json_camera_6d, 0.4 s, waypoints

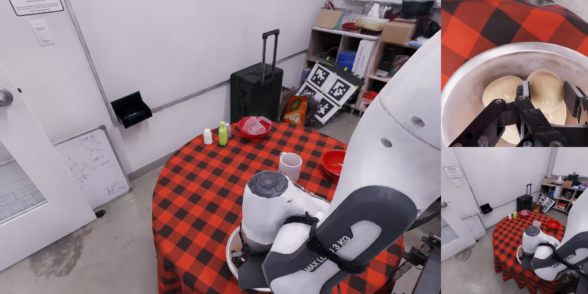R 96 328 632, 4 78 63, -100 4 1, 42. Camera 719, -4 -78 -63
{"arm": {"position": [0.096, 0.328, 0.632], "rotation": [0.014, 0.627, -0.779, -0.999, 0.038, 0.013], "gripper": 0.042}}

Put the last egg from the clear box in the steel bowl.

{"arm": {"position": [0.097, 0.326, 0.629], "rotation": [-0.006, 0.628, -0.778, -0.999, 0.027, 0.029], "gripper": 0.056}}
